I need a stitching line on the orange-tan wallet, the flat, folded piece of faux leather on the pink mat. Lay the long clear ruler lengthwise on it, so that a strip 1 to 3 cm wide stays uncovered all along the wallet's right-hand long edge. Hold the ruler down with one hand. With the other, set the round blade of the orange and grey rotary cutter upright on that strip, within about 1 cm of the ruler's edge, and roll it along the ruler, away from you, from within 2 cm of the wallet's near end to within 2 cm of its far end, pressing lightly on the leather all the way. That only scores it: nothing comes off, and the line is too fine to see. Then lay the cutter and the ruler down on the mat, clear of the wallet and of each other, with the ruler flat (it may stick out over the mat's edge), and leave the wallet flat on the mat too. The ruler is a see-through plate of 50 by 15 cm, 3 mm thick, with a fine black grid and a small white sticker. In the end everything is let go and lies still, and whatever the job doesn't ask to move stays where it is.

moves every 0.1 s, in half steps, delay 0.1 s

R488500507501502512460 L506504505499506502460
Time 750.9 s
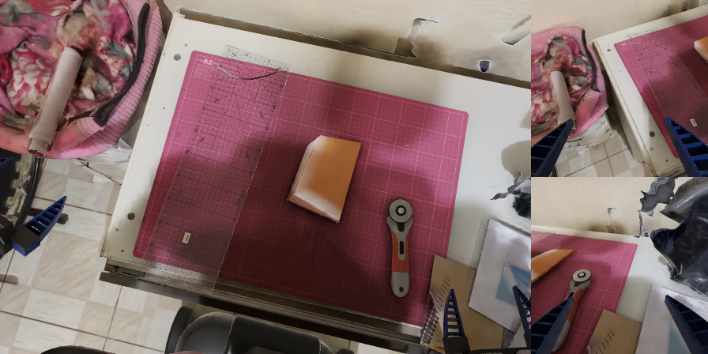C579 R590692241495528596600499506102e556649123 L411665281544560567583500445102e393657181

R476500517499504524460 L511506510497512505460
R454500531500504542460 L523514522495524511460e460450523
R439500539500506555460 L531518533493532514460e448430539
R430498544499506562460 L537526533490538517460
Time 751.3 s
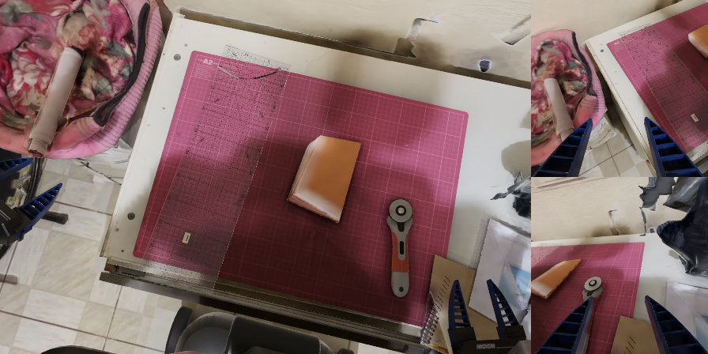C579 R584692245492527596597522502049e559648123 L414667284548564560576504435050e388652186

R427498545500504560460 L538526536491540518460
R425500546495504560475 L540524537491540518473e458426582
R424500548493502561492e592498525 L540524537490540520490e465412585
R417502549487498558500 L539528534490540520500
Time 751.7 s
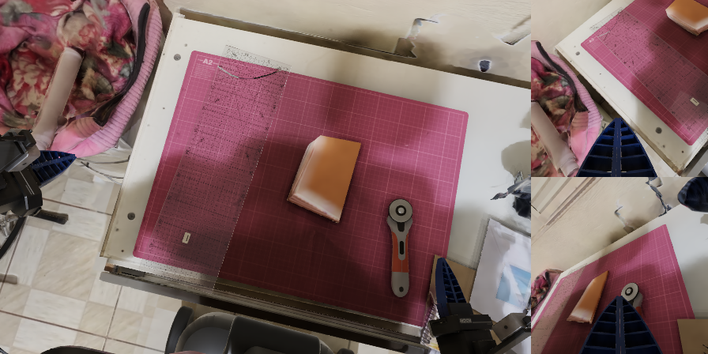C579 R571692254486524596578563495000e571648126 L422672292554574541553508416000e380639201

R414506550483496558500 L540526537491540518500
R408508553479494557500 L542526538491540518500
R409512556476494555500 L540526537493540519500e515396607
R404512556471490550500 L538528536492540521500e535364606
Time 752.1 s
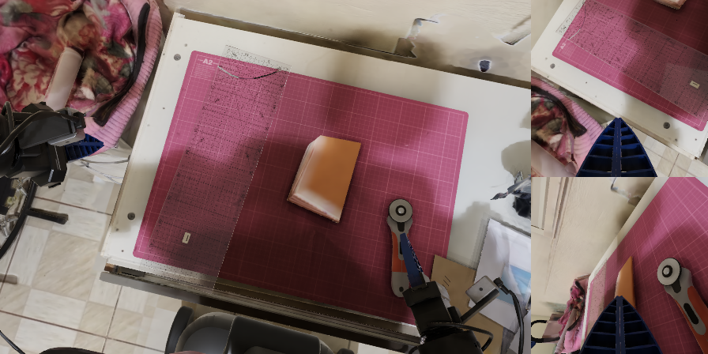C579 R555694265476529593544588484000e596648141 L431677299553582521525509404000e378624221

R403508558467490546500 L525522521491532518500
R440498538482492524500 L515520525495522515500e590336590
R436494536479494521500 L521526535496528518500e619352608
R419506543458498531500 L541534544496542522500e651360637
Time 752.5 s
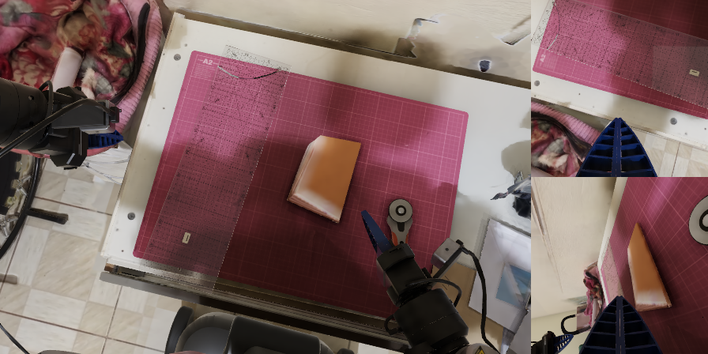C579 R540696274463539584518592466000e612650168 L435682303548587508507506400000e384608236

R401496554453496528500 L562548552495554529500e687356664
R403494553452498521500 L575558556493566537500e721350682
R409496551448502515500 L583568553497568543500e741344681
R413498551446506510500 L582576551501566549500e758342669
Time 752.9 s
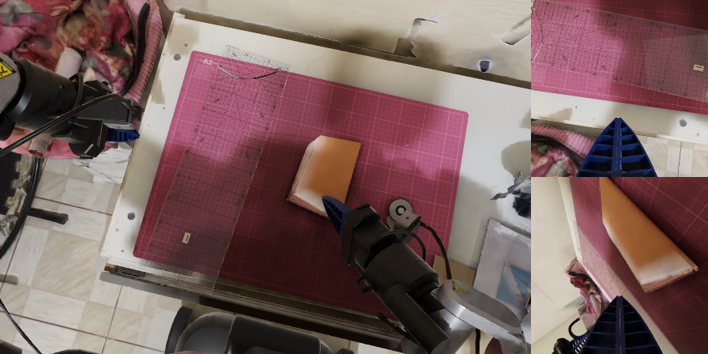C579 R522700281454561565501573432000e612652199 L442689306545589498491502400000e389612247

R423500549448512502500 L566578538505552549500e746340639
R429504546448518497500 L546580529512538548500e731346609
R433506541449522491500 L515562520516520541500e692356572
R437506538448526488500 L497540507513504528500e650374539
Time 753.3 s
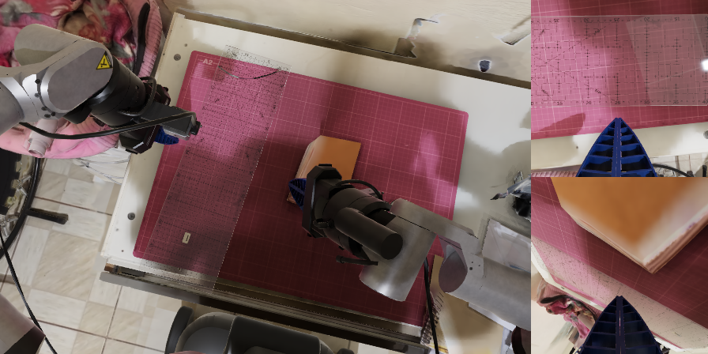C579 R508703289460582540491540409000e596651229 L455702308529595490469499405000e405608263

R441506534451528485500 L493516497505498509500e612402521
R445508531452530484500 L500504496e599416517
R457506524462524486500 Le600416517
R469504518474518490500 Le600416517
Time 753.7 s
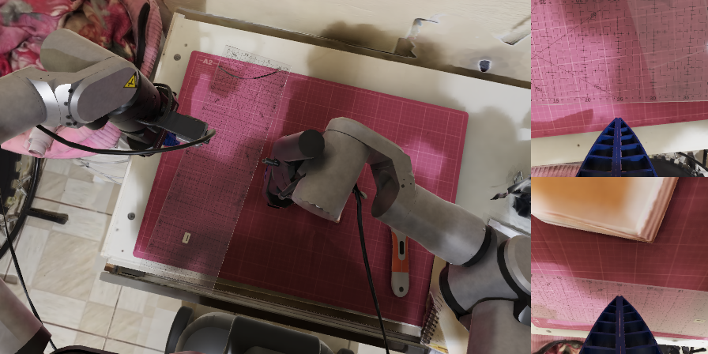C579 R497706294474596514475507404000e572646246 L455706309521597493469500405000e410603266

R486502511487510494500 Le602416518
R494498504 Le602416518
Le602416518
Le602416518
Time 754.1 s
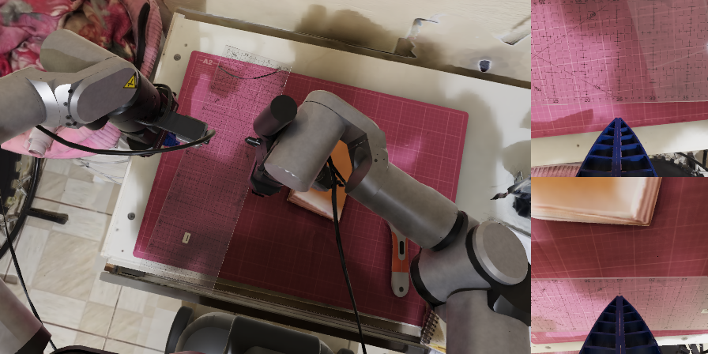C579 R494706295478597507469500405000e563643250 L455706308522597493469500405000e409604265

Le602416518
Le484524497
Le470550492
Le465564490
Le469570490
L487504500e470576488
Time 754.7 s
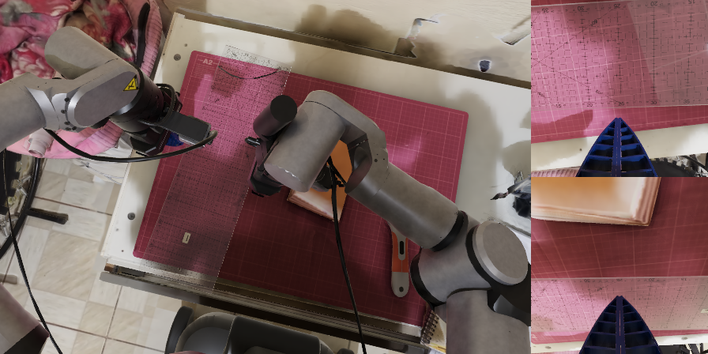C579 R494706295478597507469500405000e563643250 L458705309524597493467501405000e406611265

L470508499498496508500e472586484
L466512497497494510500e477580484
L470508501499494506500
L468506502499494506500
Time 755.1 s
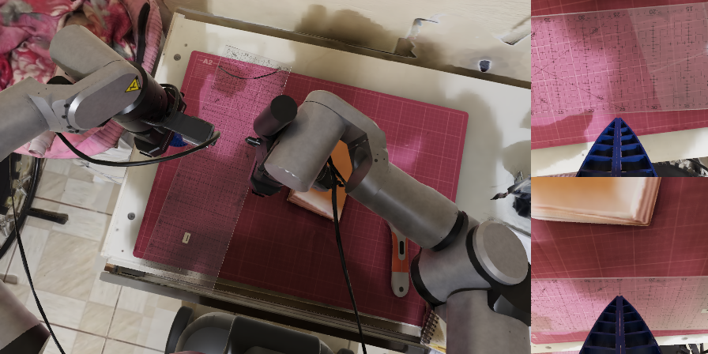C579 R494706295478597507469500405000e563643250 L459705308524597492466501406000e404618264

L467506504500494509500e482556487
L468506502501494507500e482554487
L470508503501492507500
L465508503501492507500
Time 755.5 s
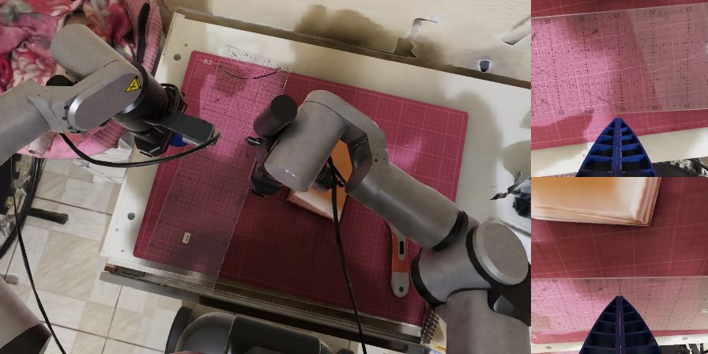C579 R494706295478597507469500405000e563643250 L459705308524597492466501406000e403620264

L465506503501494507500e486534489
L478502505500494504500e489530490
L496498505
L494498504
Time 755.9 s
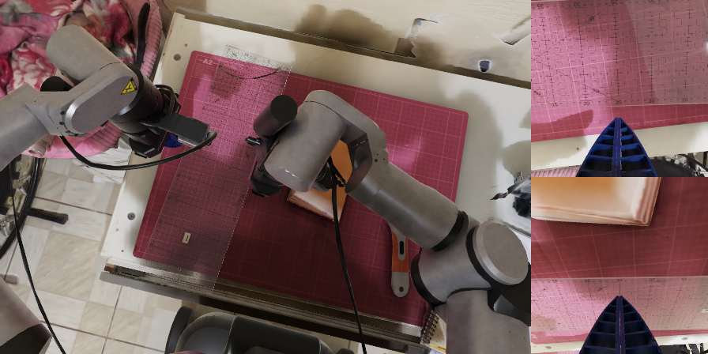C579 R494706295478597507469500405000e563643250 L456706308522597492468500405000e402624263

L494498504
L495500502
hold
hold
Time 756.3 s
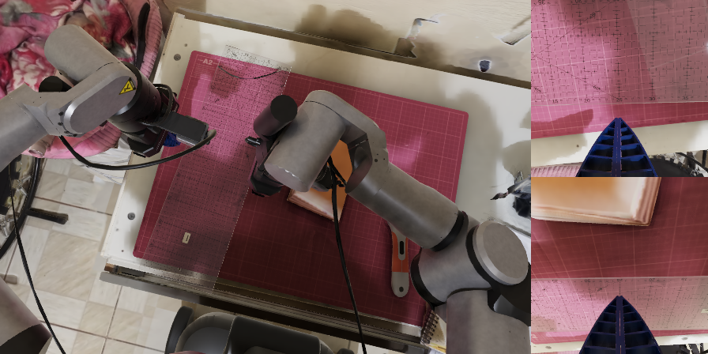C579 R494706295478597507469500405000e563643250 L455706308521597493469500405000e401624262

hold
hold
hold
R499516502 L500514500
R499530502 L500528500
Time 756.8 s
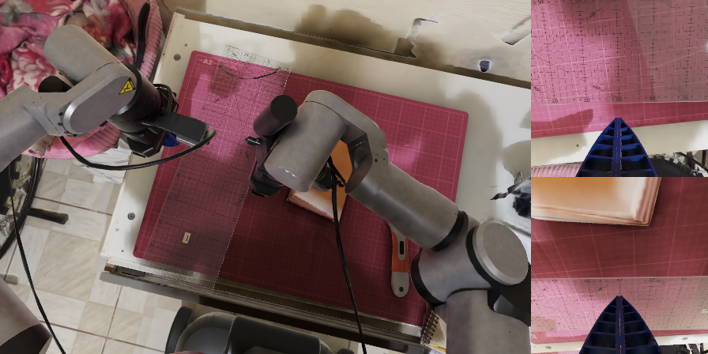C579 R494706296478597508469501405000e563644250 L455706308521597493469500405000e401625262

R499550497 L501548498
R497560496497498501500 L501564498
R498552495 L499554497
R500536496 L499536497
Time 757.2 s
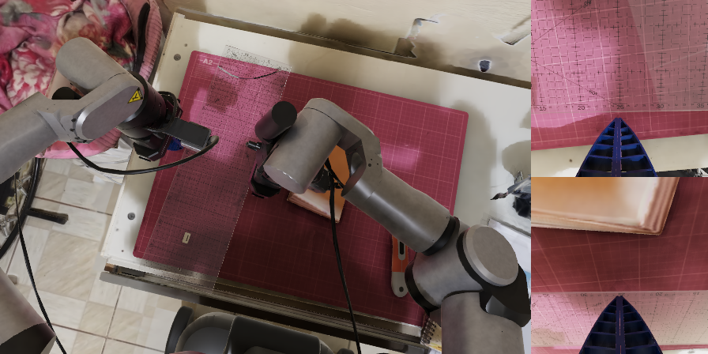C579 R494715296478597507469500405000e562647249 L455716309521597493469500405000e402629263

R499524497e499496502 L500520500
R499518497e501492503 L499514497
R505508503 L498508499
R502504501 L498504499
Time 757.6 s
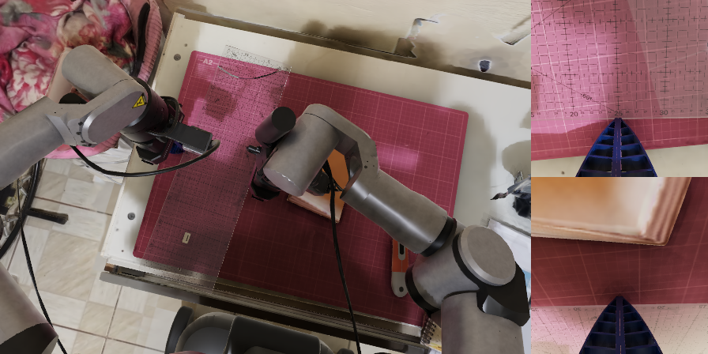C579 R494719295478597507469499405000e562648248 L455719308521597493469500405000e403631263

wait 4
L500500500
hold
R492500503 L508500497
R484500506 L513500495
R483498503 L516498494
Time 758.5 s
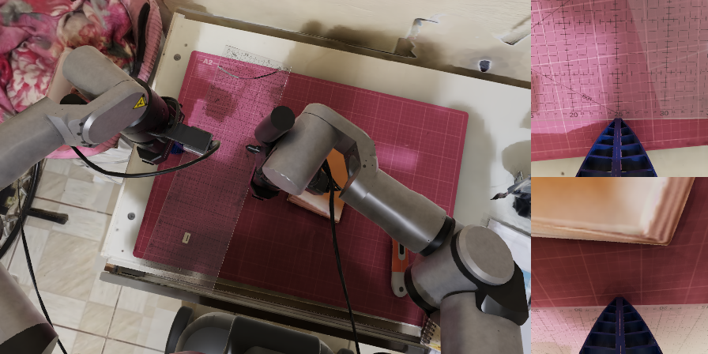C579 R493719296478597507469499405000e561647249 L455720308521598493469500405000e403631263

R486498502 L513496495
R484496501e489484508 L519492493
R481494502e491480509 L522490491
R483486503 L524484492
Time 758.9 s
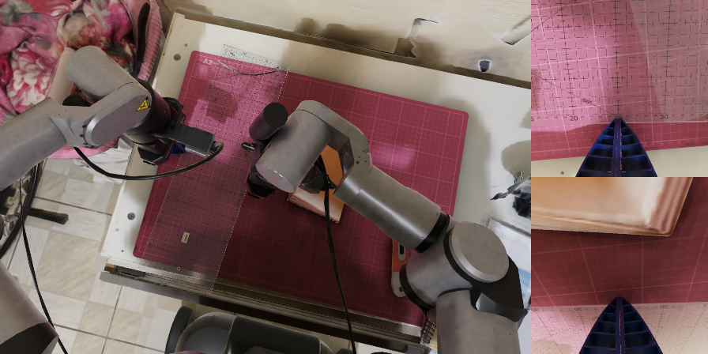C579 R492719296479598506469499405000e559646249 L455719308519598494470500405000e403631263

R485480504 L523476493498504495500
R493468501 L532468493498504495500
R500462500 L540462495501502494500
R530466497 L572468493501500494500
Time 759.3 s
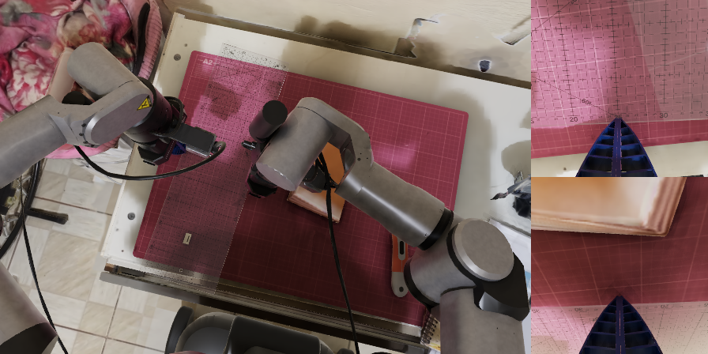C579 R494717296480598506469499405000e561644250 L456716307519598493469499405000e404630264

R556472494 L598474490
R577484493 L616484485498504495500e553498537
R576488490 L615488482498504495500e559496535
R576490490 L617490483501504494500
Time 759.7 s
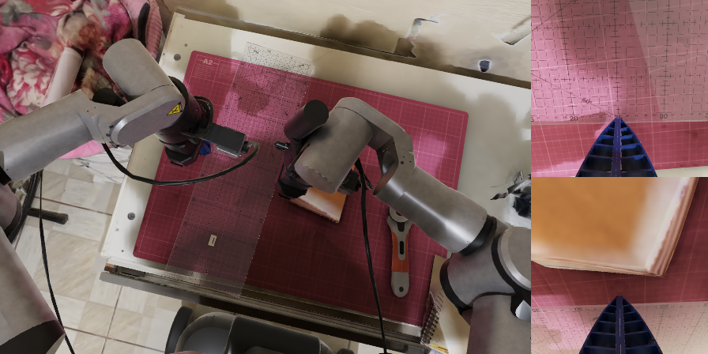C579 R508714295480598506469499405000e574643247 L471713306519598493471499404000e411629269

R575490492 L616490485501504494500
R575490492 L614490484500504496500
R573490491 L614490484
R554490493e542508467 L596490486498502495500
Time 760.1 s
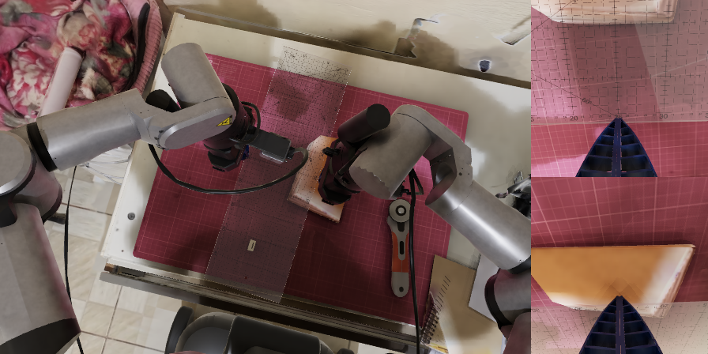C579 R527713293481598506469499405000e587642241 L490713304519598494470500405000e423631274

R535490497e527510475 L575490487499502493500
R507490499502496505500 L546490491e525488508
R492492503 L530490492e515486505
R482492505 L520488494
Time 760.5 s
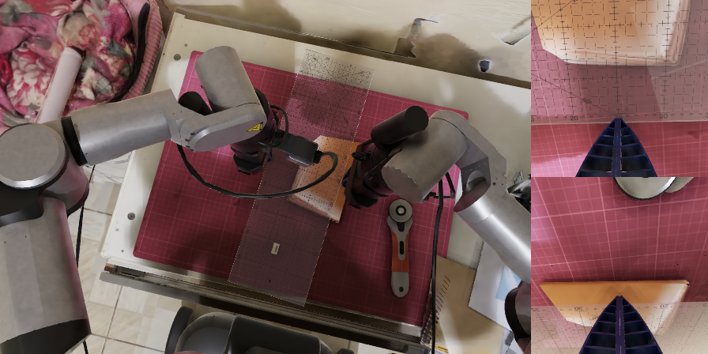C579 R536713291481598505469499405000e594643237 L499713303519598494470500405000e430631276

R480492504 L520488494
R480490504 L520490494
R480490504 L520490494
R480490504 L519490493
R480490504 L519490493
R480494504 L520494494
R480498504 L520500494
R480506504 L520506494
R481510502502500505500 L520510494
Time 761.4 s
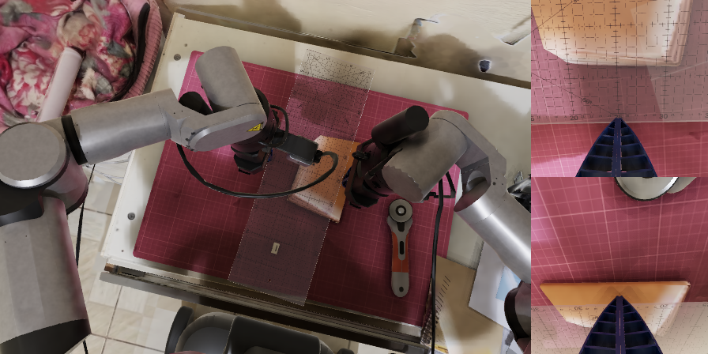C579 R536714291481598505469499405000e594643237 L499714303519598494470500405000e431630276

R481508502 L520506494
R481502502 L520502494
R481498502 L520496494
R481496502 L520494494
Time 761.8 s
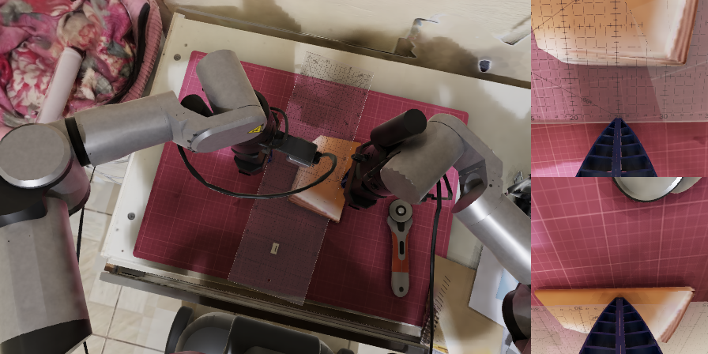C579 R536716291480598506469499405000e593645236 L499716303519598494470500405000e431632276

R481494502 L520492494
R480494504 L520492494
R480494504 L520492494
R481494502 L520492494
R483492503 L520492494
R483492503 L520492494
R488494501 L513494495
R496494498 L505494498
R504492497 L500492500
R511492496 L492490503
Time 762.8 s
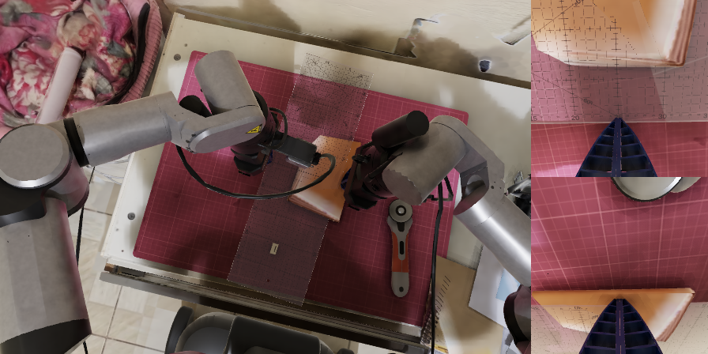C579 R536716291479597506469499405000e595644235 L500716303521598493469500405000e430632276

R519476493504496500500 L487486505
R519458493509492500500 L489480504499502497500
R520458496529474490540 L512478497497502488500
R520466496547458481540 L532476493493500477500
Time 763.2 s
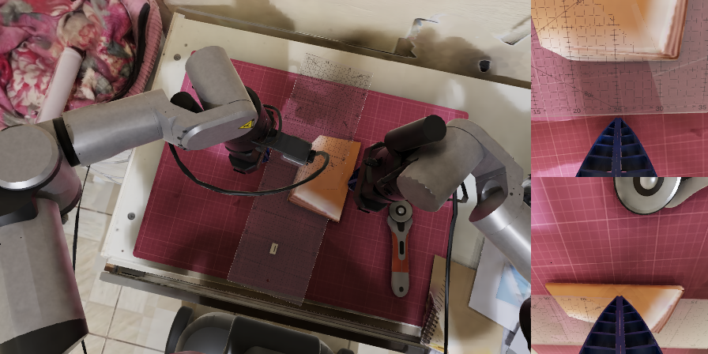C579 R539710291479597512475506403005e599642232 L498714303523597492468500405000e428631276

R513480486552452476540 L549484486490500471500
R511490486551452473520 L553490488490498471500
R510494480548454470507e531512449 L556498485490498471500
R510496480548456470500e529518445 L559498484490500471500
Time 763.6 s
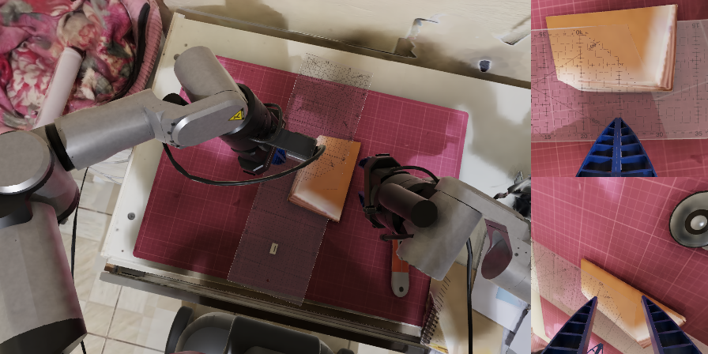C579 R543706291488590543511544411049e608640223 L508711301542590487468501405000e426635274

R511500477547458467500 L557500483490500471500
R518504473547462463500 L559498484490498471500
R517506468544464459500 L554500484489498472500
R519512465541466457500 L553498486491500473500
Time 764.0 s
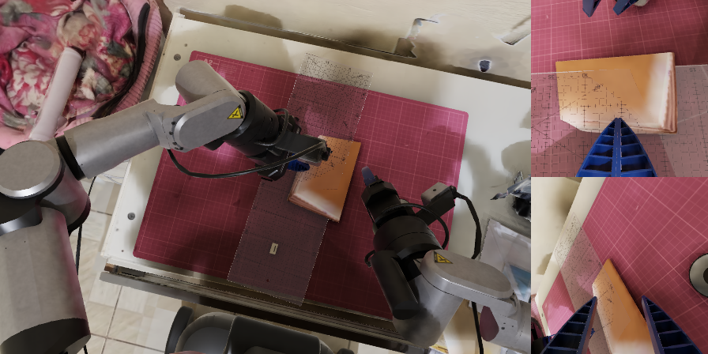C579 R547703290493570571548565441050e612644212 L519711297559578481468501405000e426642273

R524514460539468452500 L538498490493498481500
R530516452536470449500 L526498492494498488500
R536518444528472442500e508516428 L512502497496500494500
R544522441521476437500e508508433 L506506501
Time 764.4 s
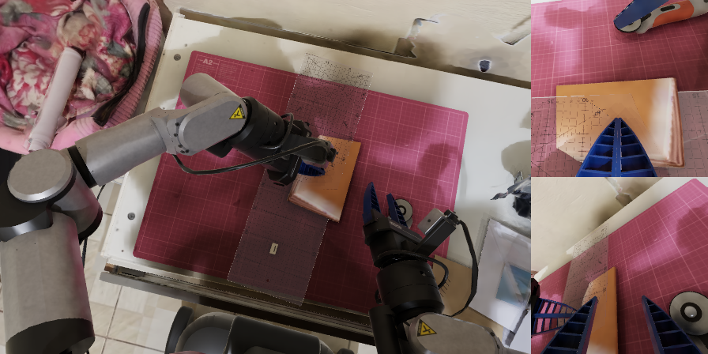C579 R552703284496546589581553476050e615647200 L526712295568570478468501405000e428647271

R547524439511478436500 L502512501
R552528434504478433500 L503516499
R542520449499484446500 L503516499
R535520459492490461500 L502512501
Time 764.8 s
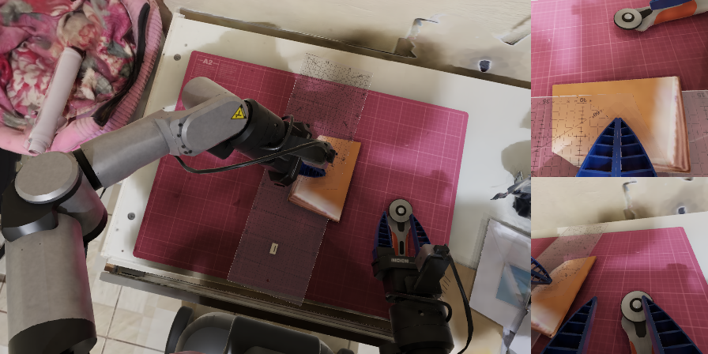C579 R561706272500539592599512495050e617646190 L527715295568570477468501405000e429649271

R516506481496494480500 L500506500
R505500494e502498487
hold
hold
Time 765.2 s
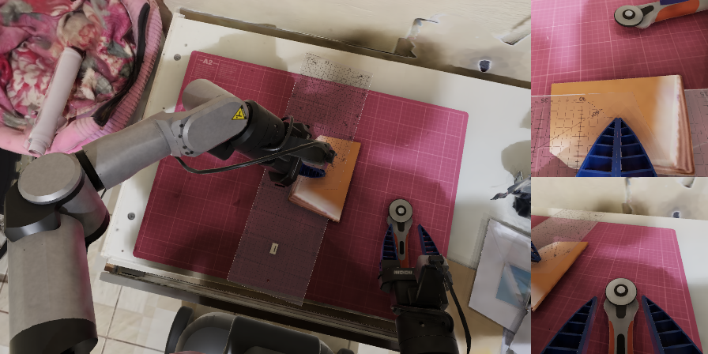C579 R564708269501541591600499499050e618644188 L527716295568570478468501405000e430650271

hold
hold
R502506496497502501500
R501512494496502500500
R499522488491502500500 L500502500
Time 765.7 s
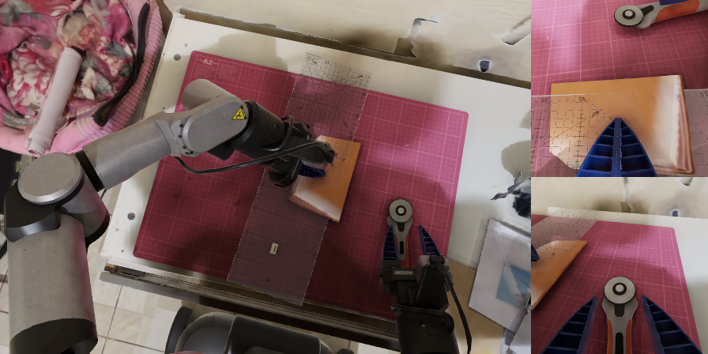C579 R564709268502542591600499498050e618645188 L527716295568570478468501405000e430650271

R499530484488502501500
R498532481486502502500
R498534481486502502500
R497524488490502502500
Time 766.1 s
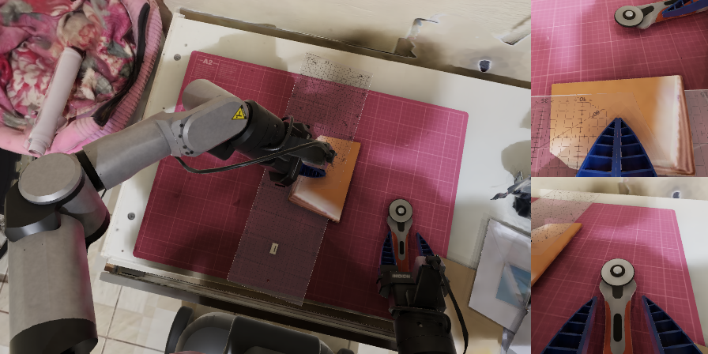C579 R565715265503550587600499496050e617645188 L527716295568569478468501405000e430650271

R497518492493500501500
R497510496
hold
hold
